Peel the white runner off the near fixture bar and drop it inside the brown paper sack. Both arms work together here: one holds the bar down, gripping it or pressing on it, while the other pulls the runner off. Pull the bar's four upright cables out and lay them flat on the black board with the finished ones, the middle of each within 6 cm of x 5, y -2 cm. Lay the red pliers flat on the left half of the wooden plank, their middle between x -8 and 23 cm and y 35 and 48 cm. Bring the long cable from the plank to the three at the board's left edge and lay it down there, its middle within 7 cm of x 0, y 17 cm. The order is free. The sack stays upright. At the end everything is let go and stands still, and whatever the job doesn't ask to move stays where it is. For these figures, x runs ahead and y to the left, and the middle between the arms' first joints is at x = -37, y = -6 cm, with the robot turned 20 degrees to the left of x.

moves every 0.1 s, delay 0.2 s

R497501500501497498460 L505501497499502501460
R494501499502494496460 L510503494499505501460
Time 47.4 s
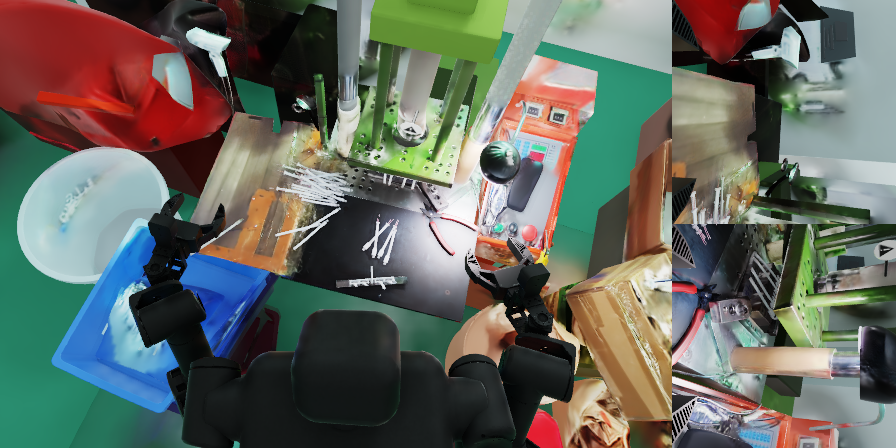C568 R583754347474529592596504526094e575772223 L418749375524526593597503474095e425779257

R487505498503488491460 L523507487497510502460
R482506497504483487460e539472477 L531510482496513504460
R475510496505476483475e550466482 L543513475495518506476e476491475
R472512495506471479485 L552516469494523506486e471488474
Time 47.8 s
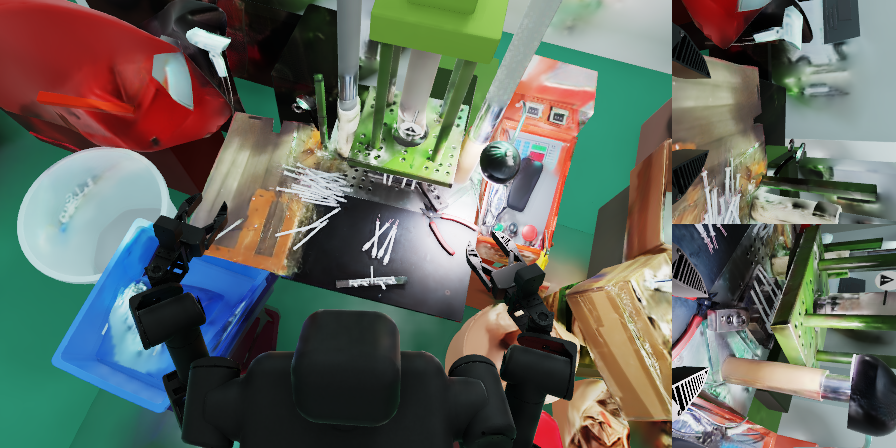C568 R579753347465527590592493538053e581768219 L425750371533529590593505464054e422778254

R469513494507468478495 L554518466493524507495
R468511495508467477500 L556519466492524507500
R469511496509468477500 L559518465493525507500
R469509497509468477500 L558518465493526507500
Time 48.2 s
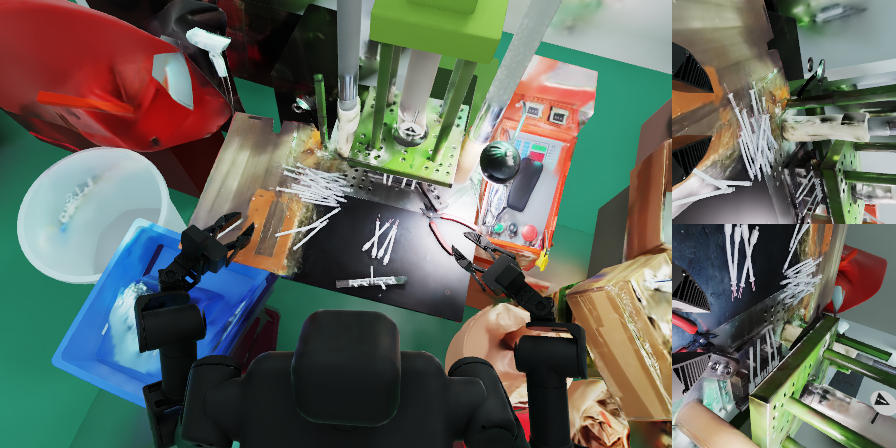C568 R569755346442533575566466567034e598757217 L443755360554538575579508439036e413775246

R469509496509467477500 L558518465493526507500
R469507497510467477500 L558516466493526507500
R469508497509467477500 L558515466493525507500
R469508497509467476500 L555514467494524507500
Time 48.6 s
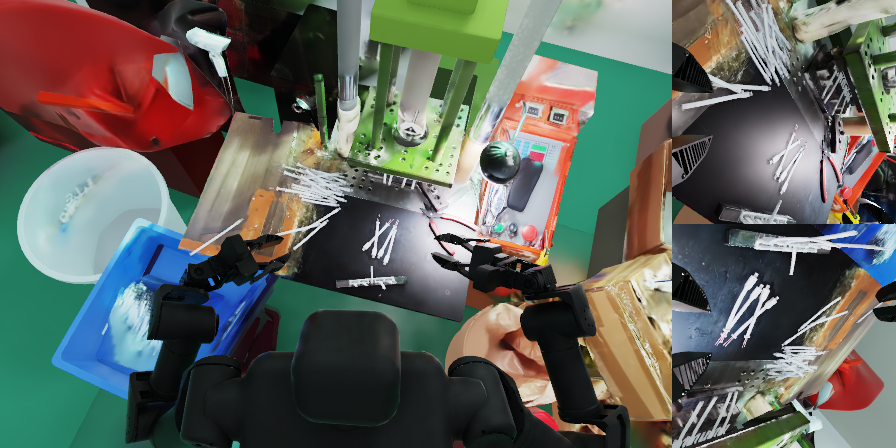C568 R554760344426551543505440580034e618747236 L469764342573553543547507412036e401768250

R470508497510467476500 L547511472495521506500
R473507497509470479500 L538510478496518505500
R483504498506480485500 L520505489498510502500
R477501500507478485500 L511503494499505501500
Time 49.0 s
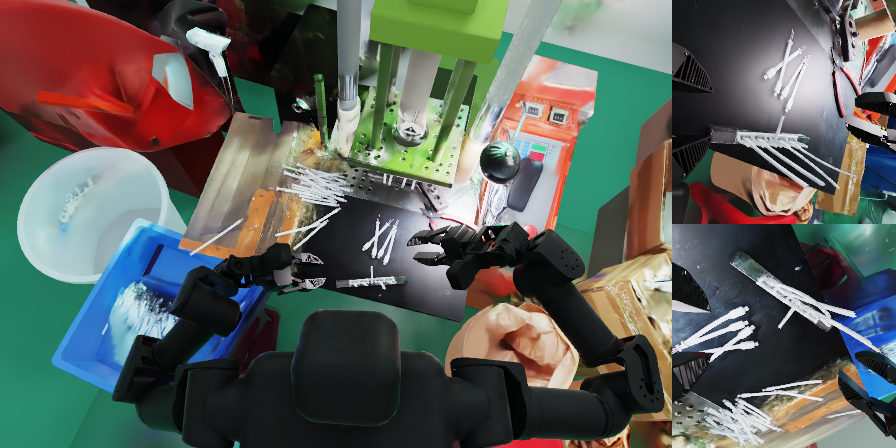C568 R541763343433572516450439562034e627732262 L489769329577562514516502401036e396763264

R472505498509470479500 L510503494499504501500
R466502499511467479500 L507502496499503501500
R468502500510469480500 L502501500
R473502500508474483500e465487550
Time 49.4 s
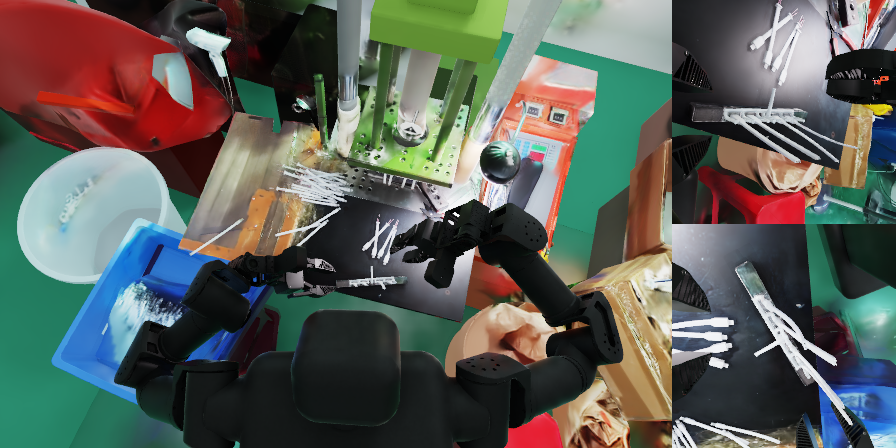C568 R533766341449586503420452536034e619739281 L494771325577564506508500400036e396762270

R478502500507479486500e474479540
R488502501505486489500
R491502499503490493500
R496501500501496497500e497489508 Le496496502
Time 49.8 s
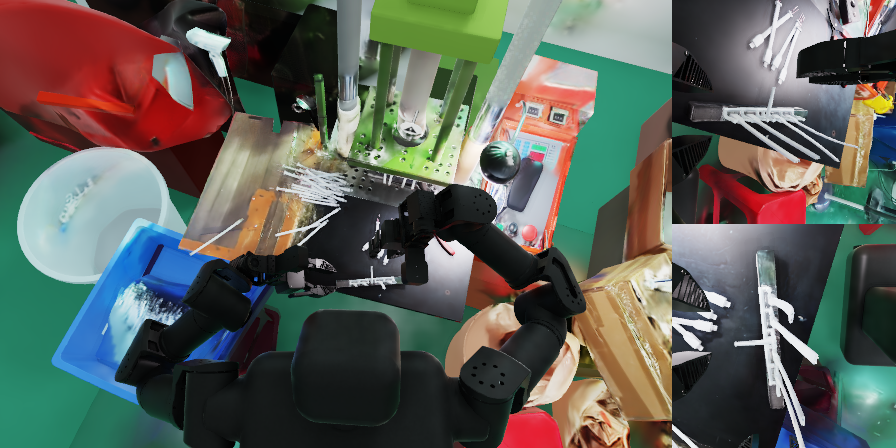C568 R523767341473596499404473497034e604737303 L495771325577564505507500400036e396762271

Re503490503 Le496496502
R502500501
hold
hold
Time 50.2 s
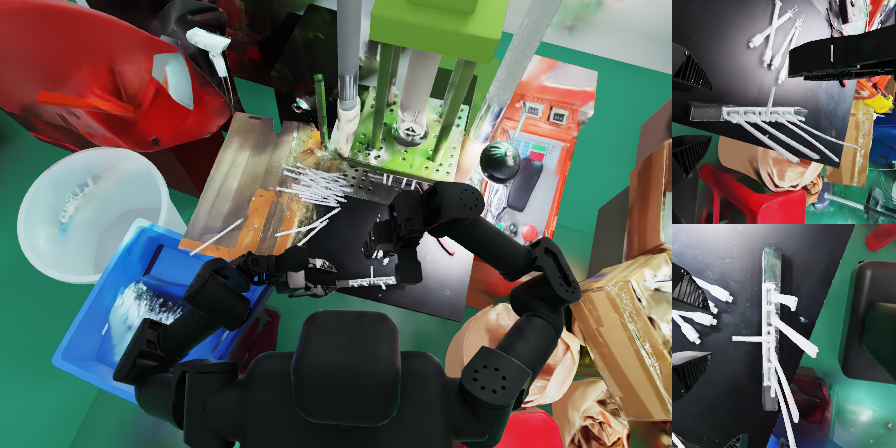C568 R520767341479598499403479489034e602734307 L495771325577564505507500400036e396761272

hold
hold
hold
R500501497 L503502501
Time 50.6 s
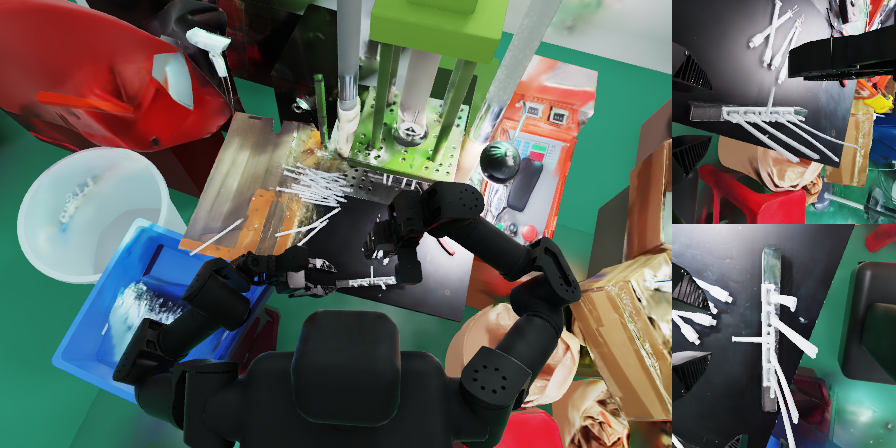C568 R520767341479598499403479489034e602734307 L495771325577564505507500400036e396761272

R499503494 L505505501
R497507489e509490498 L509511500500501500500
R496511485e511488497 L512515501
R498513486501501499500 L511517500
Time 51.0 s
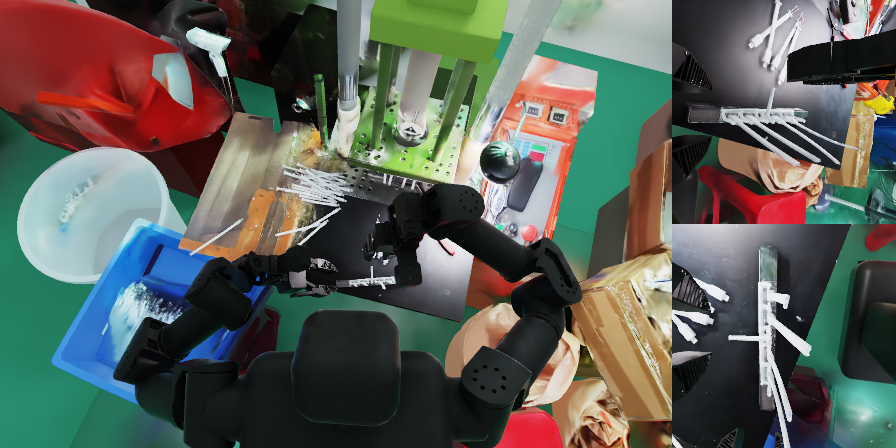C568 R520768340479598499403479489034e602734307 L496772326577564505507500400036e396761272

R496515487 L509516499499502500500
R496515490e504494499 L506512498
R497514495e504490502 L503508499
R500509500 L502504499
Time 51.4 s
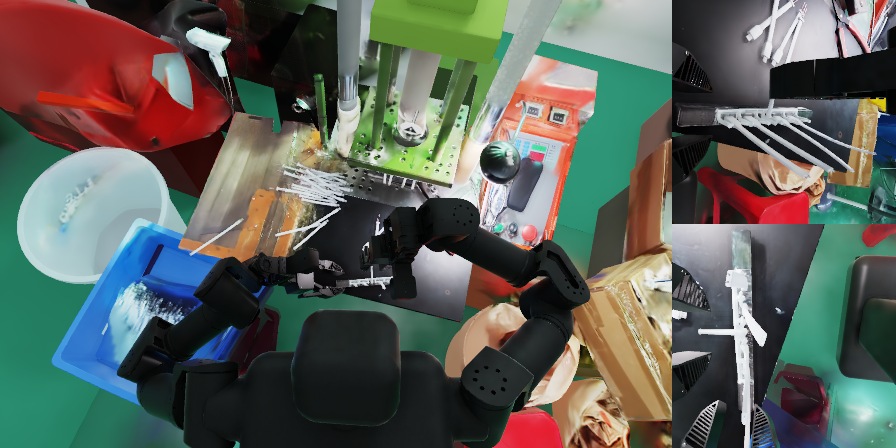C568 R518772335479598500403479490034e605732305 L500778326577564504505501400036e397763272

R500506500 L501502499
R500503500 L501501498
Re501494502
Re501494502
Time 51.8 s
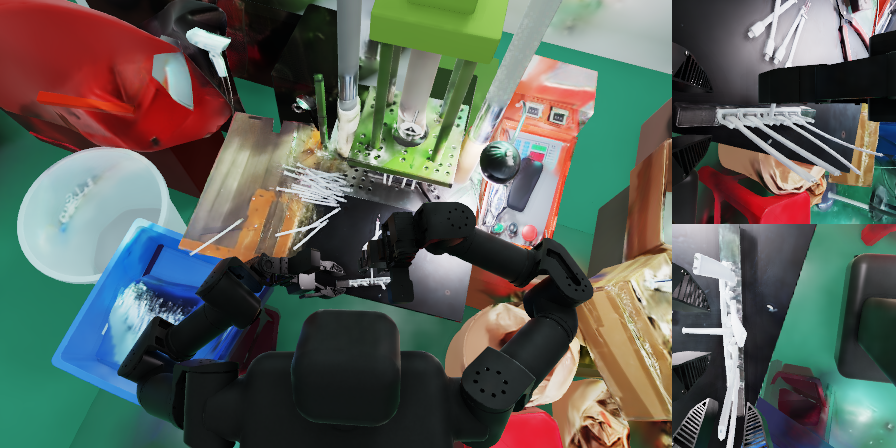C568 R517776334479598499403479490034e606730305 L500780326577564504505500400036e397763272

hold
hold
hold
hold
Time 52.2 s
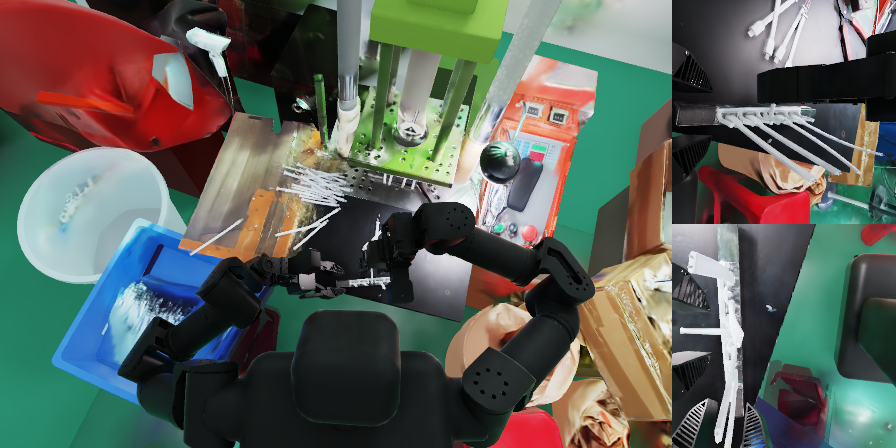C568 R517777334479598499403479490034e607729306 L501780326577564504505500400036e397763272

hold
R500500501500500500466 L500500500500499500464
R500500501500500500466 L500500500500499500464
R500500500500500500476 L500500500501499500473
R500500500500500500495e502490502 L500500501501499500483
Re502490502 L500500500500500500483
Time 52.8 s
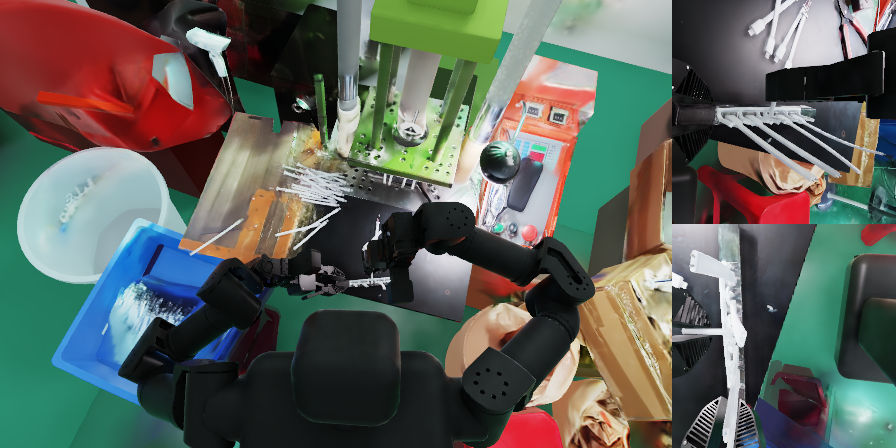C568 R517777334479598499403479490004e607728306 L501780326577564504505500400017e398763271

L499500500500500500483
R500499500
hold
R500496500
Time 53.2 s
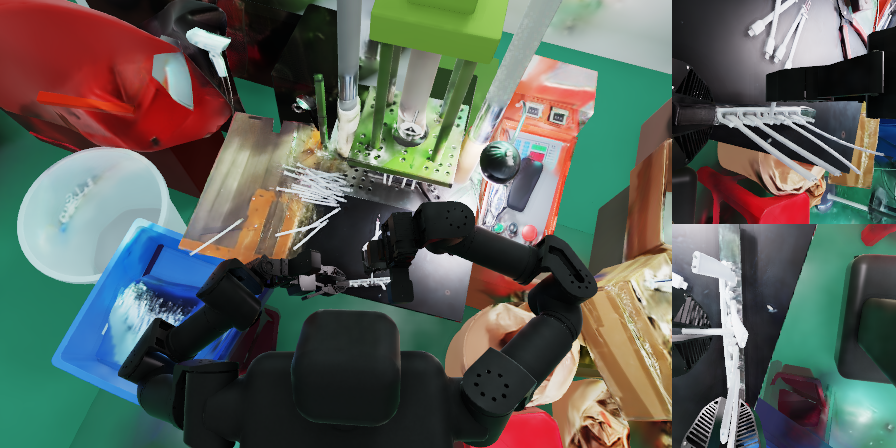C568 R517777334479598499403479490004e607726306 L501780326577564504506500400017e397763271

R500494501
R500489505e500486505
R500485508e499483507
R501485512
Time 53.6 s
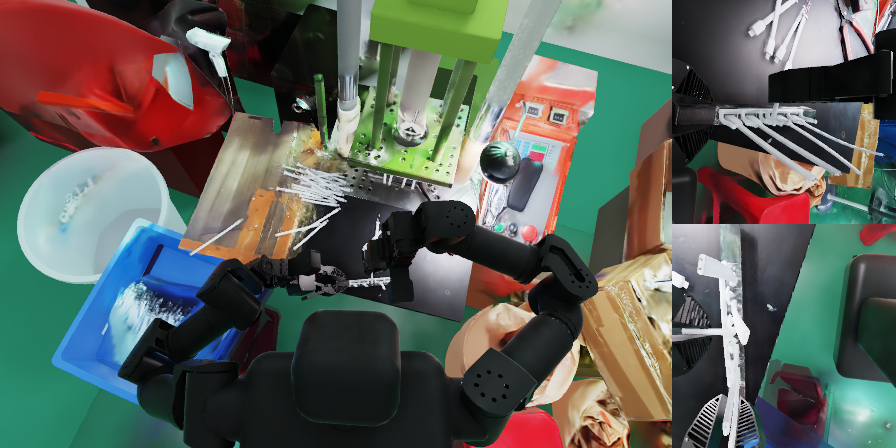C568 R517775334479598499403479490004e607725307 L501780326577564505506500400017e397763271

R501487512
R500490509
R500492507
R500496504e500489503
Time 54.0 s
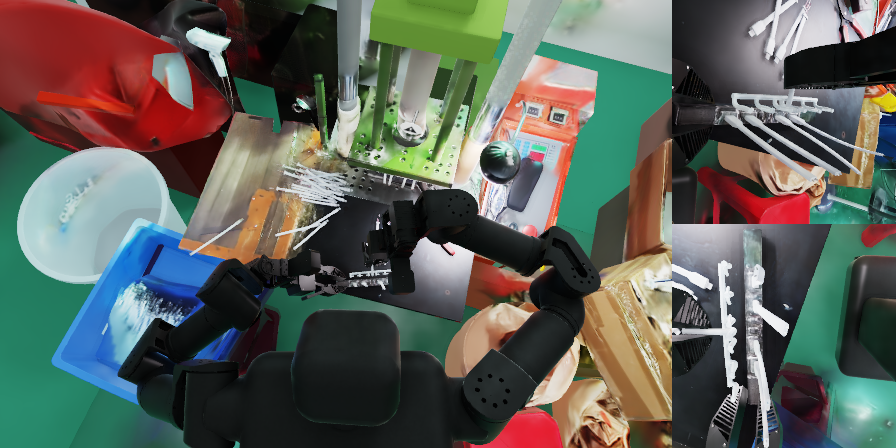C568 R517770337479598499403479490004e606721309 L500780326577564505506500400017e397763271

R500498502e500490502
hold
hold
hold
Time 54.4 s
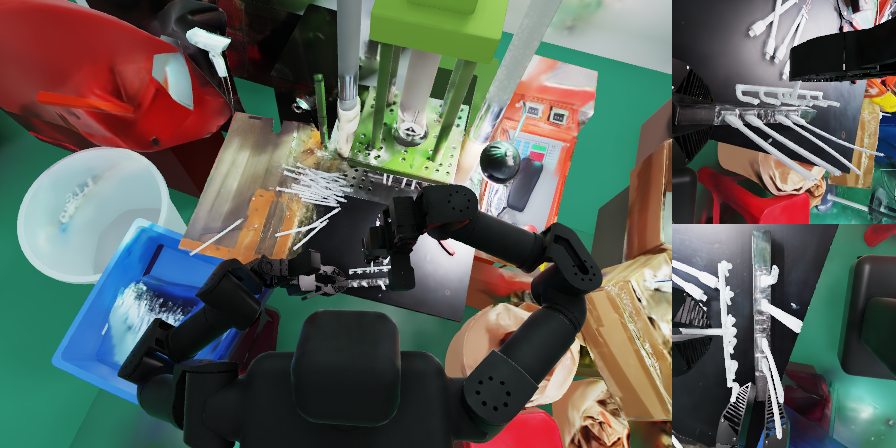C568 R517768339479598499403479490004e606718310 L500780326577564505506500400017e397763271

hold
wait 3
R502494501 L500500500500500500517
R504487502500501500496 L500500500500500500517
R509472505501503500496 L501499500500500500515
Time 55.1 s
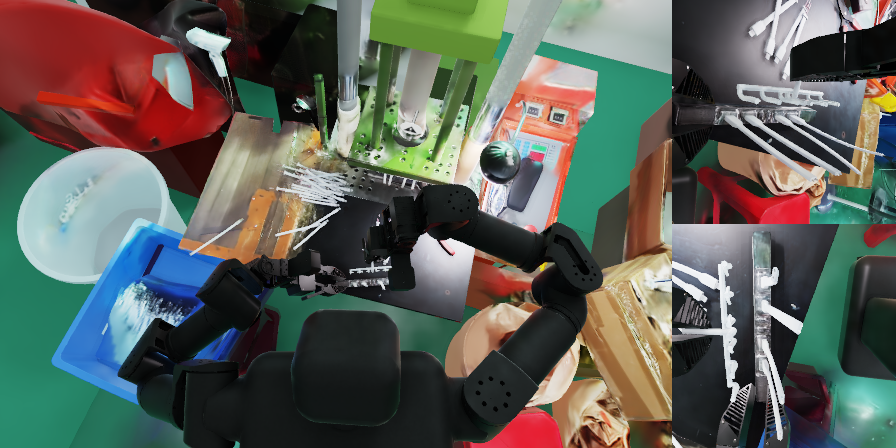C568 R517768338479598499403479490004e607717309 L500780326577564505506500400018e397763271

R513461507501504500497 L501498500500500500506
R522458506501507500497 L499491501499499501500
R529460503501509500497e522473482 L497485502499498502500
R542476495501512499496e534478466 L487480507500496504500
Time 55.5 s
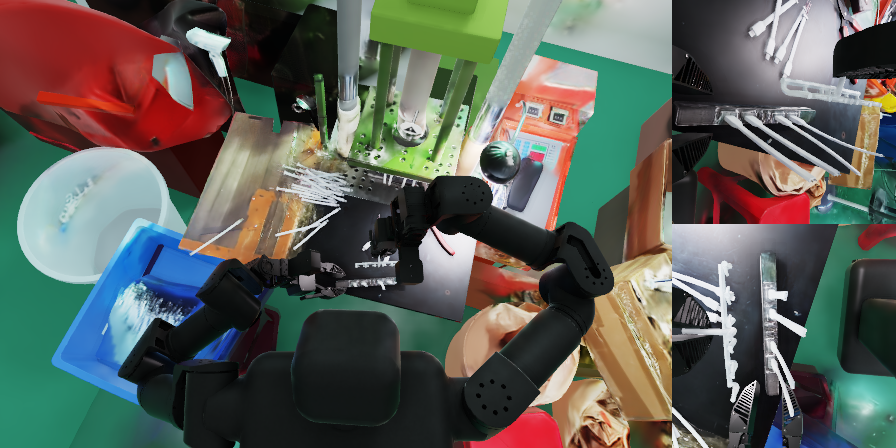C568 R520759339479598499402479494004e608714309 L500780326577564505506500400033e397763271

R552493488501515499496 L477479510499494506500
R560510479500518499496 L461484517498491508500
R565519475500519499496 L449489521497490510500
R568523473499519499496 L441494524496489511500
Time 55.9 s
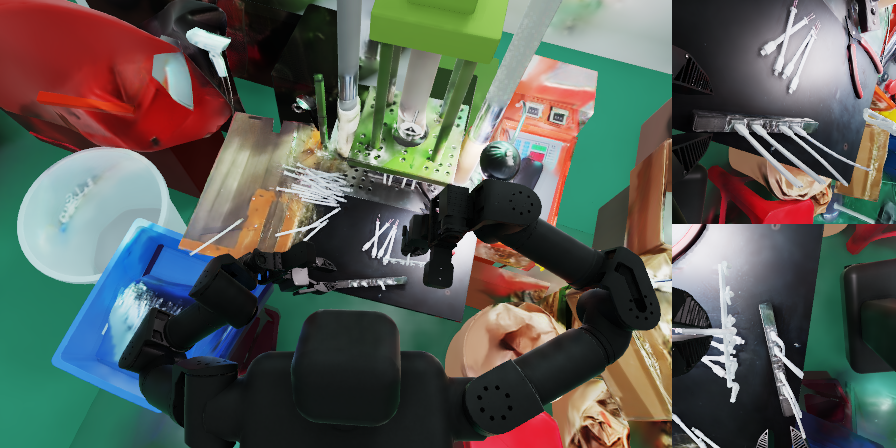C568 R537749337480598503403480511004e621706295 L495774327572569507512498401033e398761278

R568523472499519499496 L439495526496488512500
R568524472499519499496 L438496526496488512500
R569524471498520499496 L438496526496488512500
R569524472498520499496 L437497525496488512500
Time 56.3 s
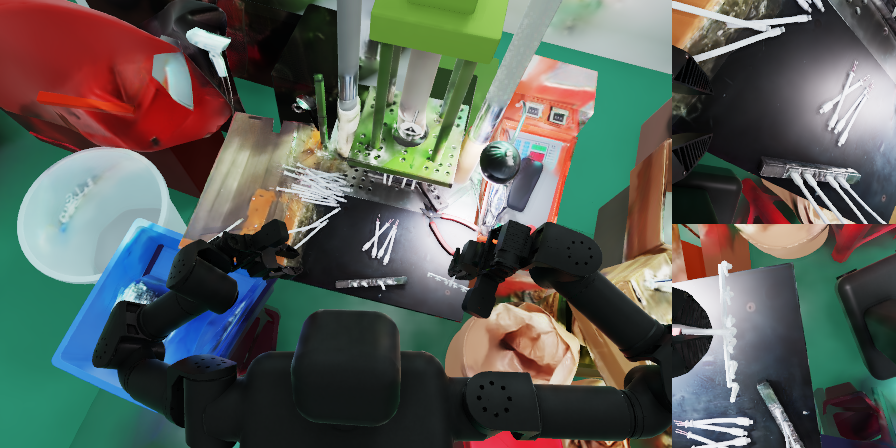C568 R564756326482598509410480538004e633703261 L473772336559580512527495404033e389750281

R569524473499520499497e485470440 L437497525496488512500
R568528474499519500496e484469455 L438497523495488512500
R569531475497518498497 L437497524496488512500
R565538478497516499497 L445497521497489510500
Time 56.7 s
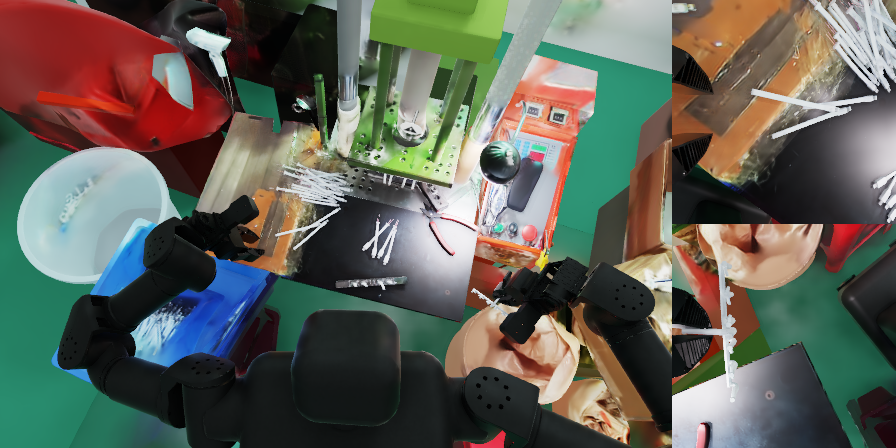C568 R595767314486598514426480564004e629694230 L444771348539591516545496411033e379732281

R562542481498515500496 L453498518496491509500
R557547483498513500496 L468498513497494506500
R553551485498511500497e505499512 L478498509499496504500
R540558487498508500496e508502521 L490499504
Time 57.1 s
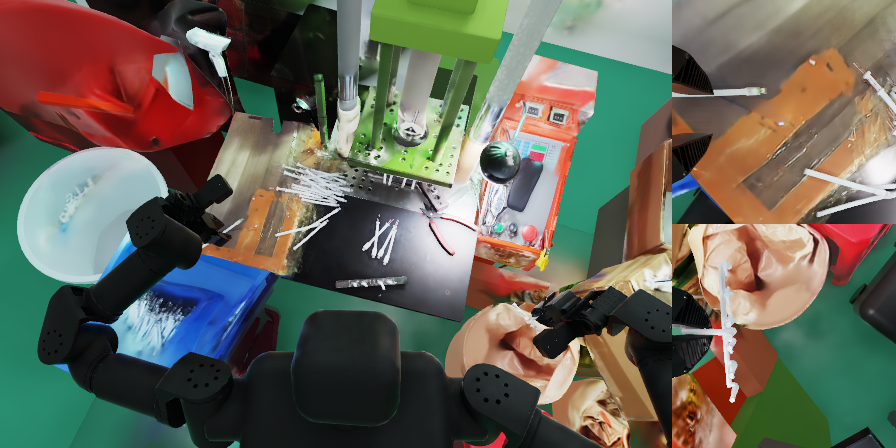C568 R618780306489598515440481578004e625690222 L425770356525596516557499418033e376722283

R533563486498506499496 L497500501
R520568488498503500496
R515571490
R511564492
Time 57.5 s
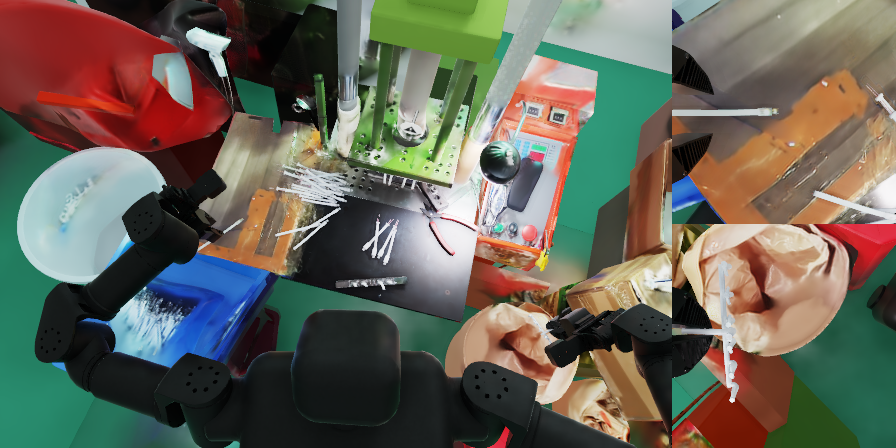C568 R637806302492598517450481585004e629694231 L420770358521597516559500419033e376719283

R511556491e506519538
R508539492e503513528
R505526492 Le499494500
R504512496 Le499494500
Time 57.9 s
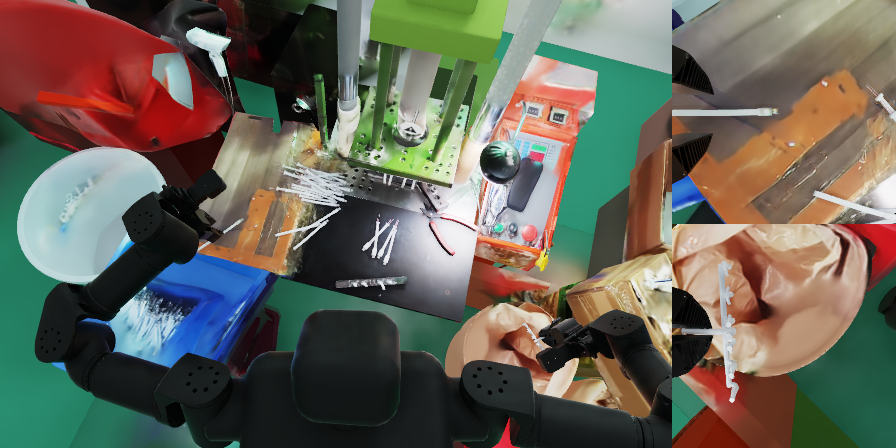C568 R641829301491598517451481585004e633702244 L420770358521597516559500419033e376719283

R502504497 L499498501
R501501498
hold
hold
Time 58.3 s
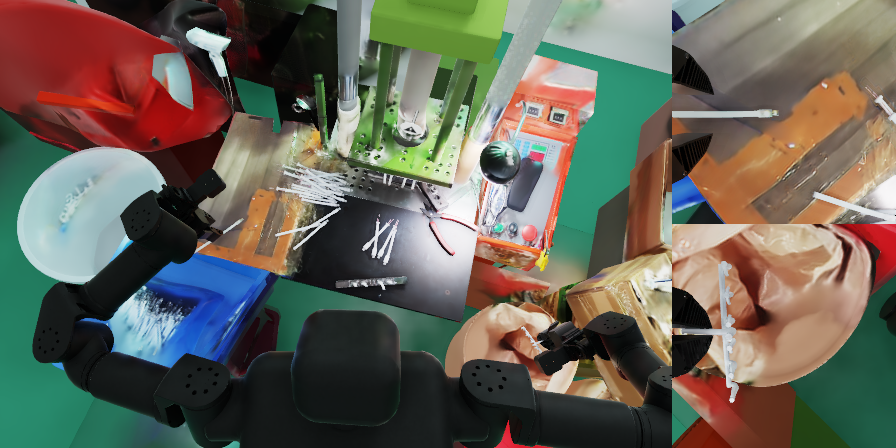C568 R642835299492598515451483585004e633705248 L419769359521597516559501420033e375718283

hold
hold
hold
hold
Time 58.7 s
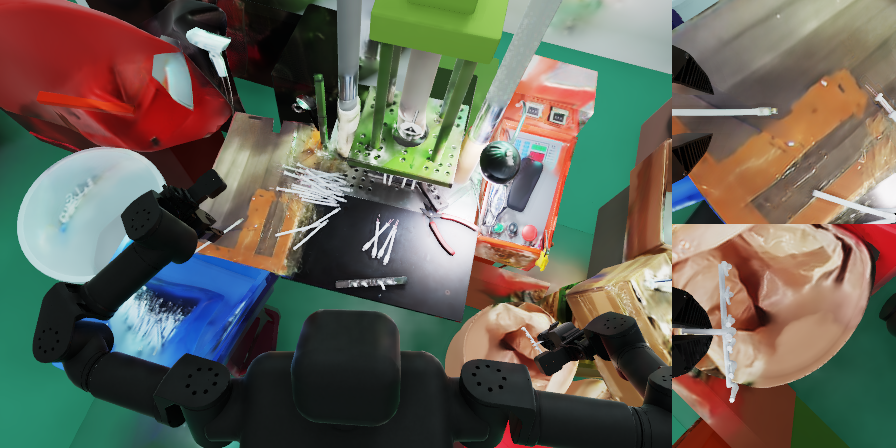C568 R642835299492599515451483586004e633705248 L420770358521597516559500419033e375718283

R500500500500500500539 L500501500
R500500500500500500539 L500503501
R500500500500500500532 L501505501
R500500500500500500513 L502506501
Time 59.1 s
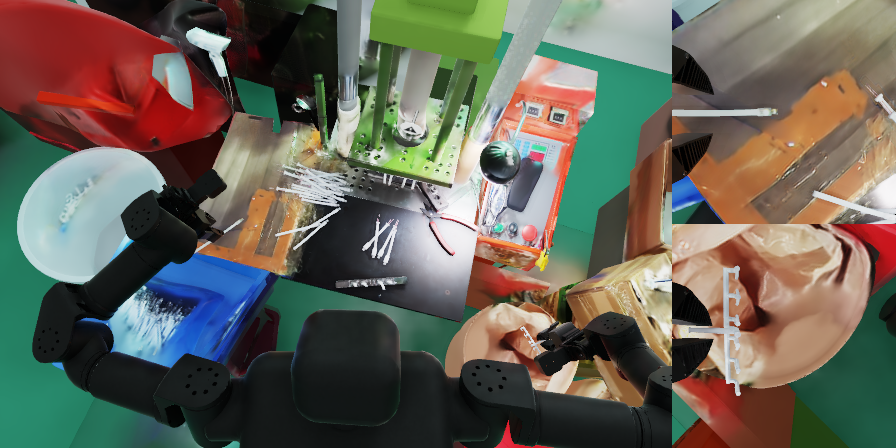C568 R642835299492599515451483585020e633705248 L420770359521597516559501420033e375718283

L503507501
L502505501
L502505501500499499500
L502505501
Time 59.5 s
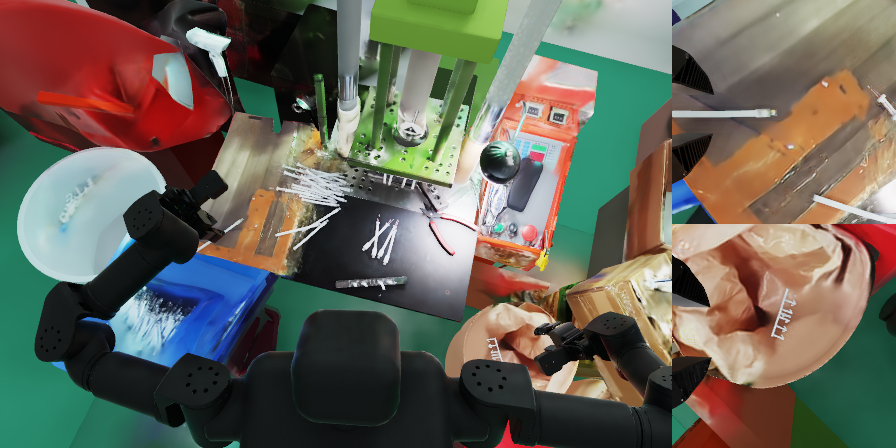C568 R642835299492599515451483585042e633705248 L420772359521597516560501420033e376719283

L503506501
L502505501
L501505501
L501505501e500497502
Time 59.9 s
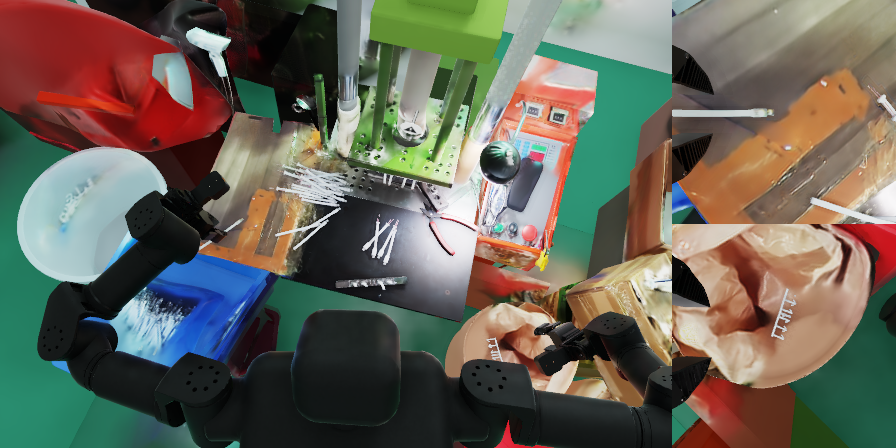C568 R642835298492599515451483585042e633705248 L421773359521596516560500420033e376720284

L502506501e501498503
L500503502
L501504501
L502505501500499500500
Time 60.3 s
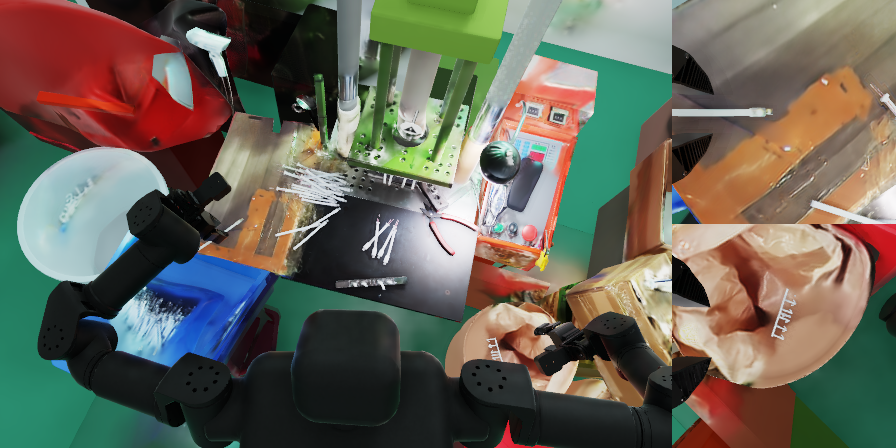C568 R642835298492599515451483585042e633705248 L421776360521596516560500420033e376720284

L503506501
L502504501
L501505500
L501506500
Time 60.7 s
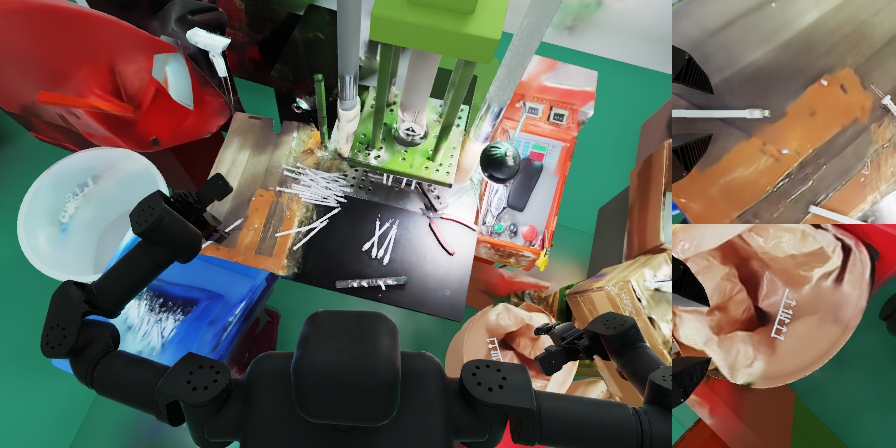C568 R642835298492599515451483585042e633705248 L422777360521596517561500421033e377722284

L501506500e500497501
L501505500e499496501
L499504501
L500505501
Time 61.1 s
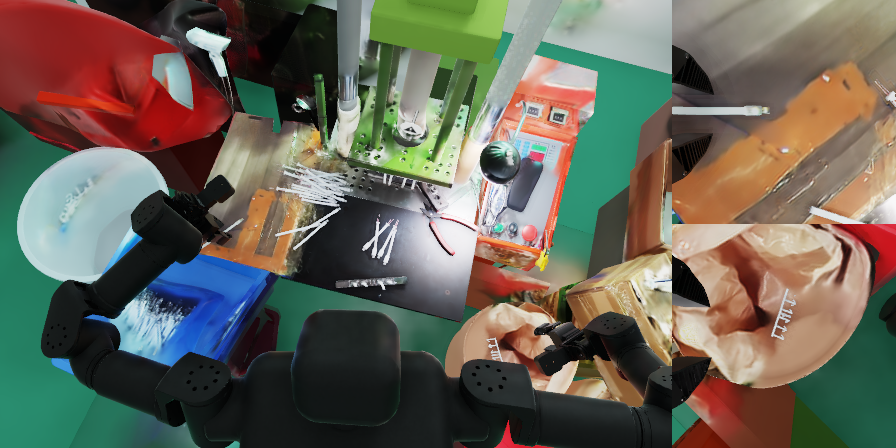C568 R642835298492599515451483585042e633705248 L422779360521596516561500421033e377722284

L500506500
L500500500
L500500500500500500500
hold
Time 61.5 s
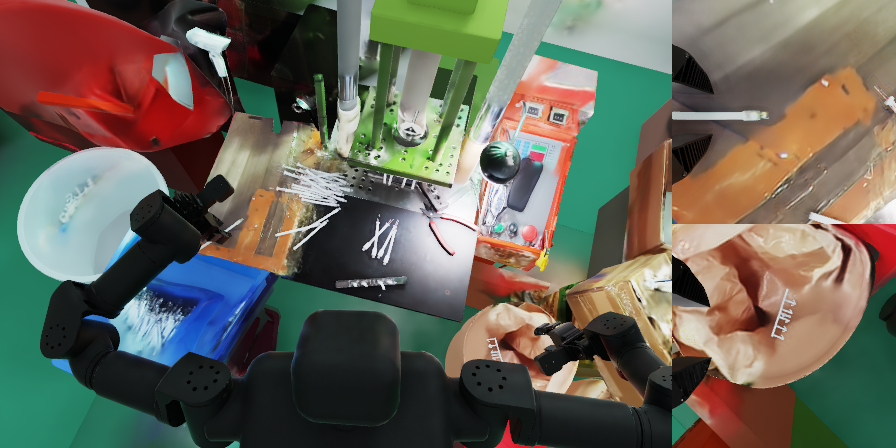C568 R642835298492599515451483585042e633705248 L422780361521596517561501421034e376721284

hold
hold
hold
R499492500499500501500 L501500500500500500466
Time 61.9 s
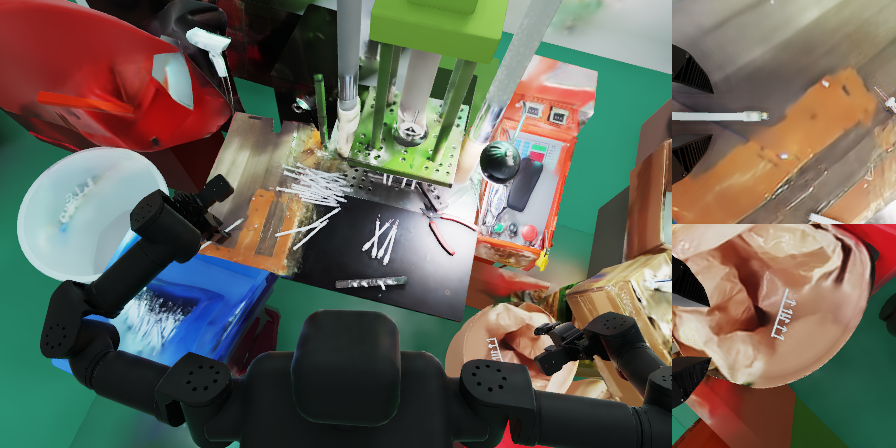C568 R642835298492599515451483585042e633705248 L422780361521596517561501421034e376721284

R498484501499501503500 L500500500500500500466
R497466505499502506500 L500500500500500500475
R495452506498502508500 L499500499500500500493
R495436509498503510500 L499500499500500500495
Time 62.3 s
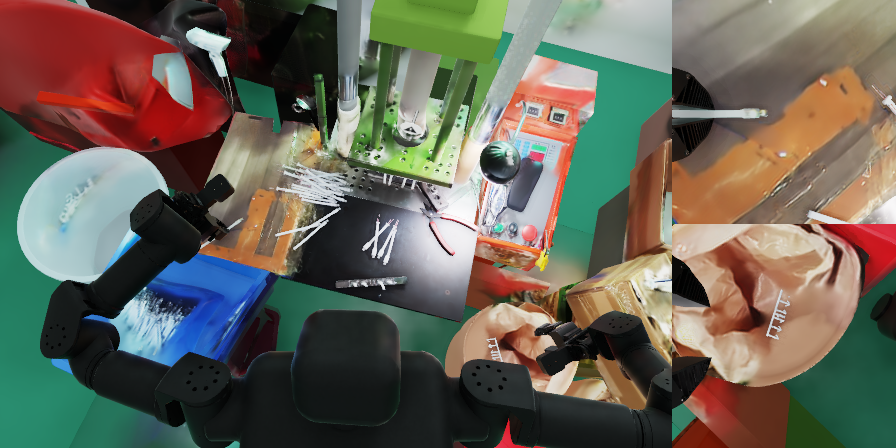C568 R640831297488598513452483586042e633703246 L422779361521596518561501421006e376721284

R493428509497504512500 L500500500500500500495
R494426510497504513500e497480496 L500498500500500500495
R492428510497503513500e497480502 L500496500
R482439508495503512500 L504488500e500489505
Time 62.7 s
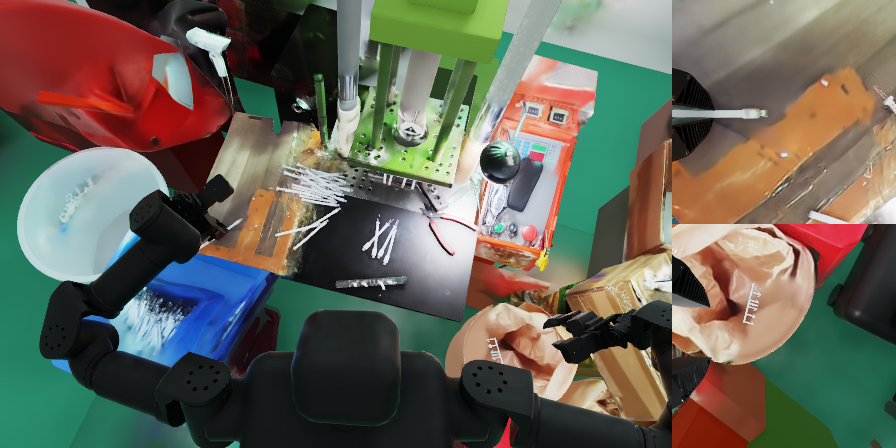C568 R636805299471595508460480589042e632697241 L422779361521596517561501421006e376721284

R472449509495504513500 L507481500499500500495e501486508
R452464510495504516500 L519479502500501501495
R441475512495504516500 L533482502
R432481512493503517500 L548486504501502501495
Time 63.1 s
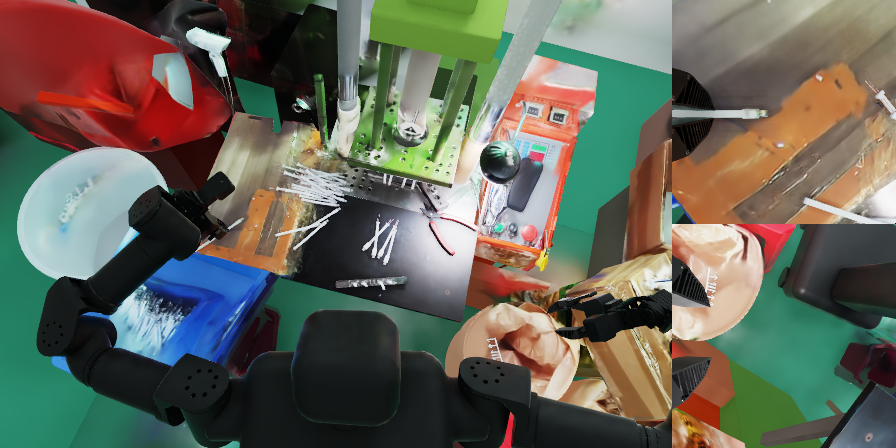C568 R626781304452587505470478593042e631690241 L425775360521596515561499421006e377717287

R429483513493503517500 L558489506
R427484513494503518500e500497512 L570492505501502500495e531481546
R426484513494503518500e501500514 L576494505e537485547
R428485513493503517500 L577496504500502500495e541484545
